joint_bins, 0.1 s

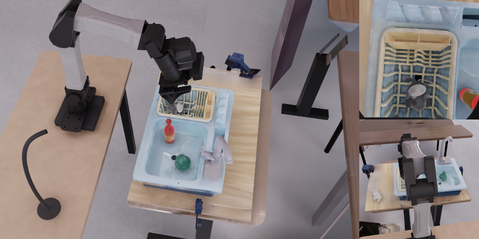R joints 3 94 79 -54 0 0, 335 21 95, 35 2 -94, 7 -100 0, 53. Camera 515 -785 1109, -11 57 -81, 98 18 0

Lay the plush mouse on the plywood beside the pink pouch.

128 131 124 135 127 128 183
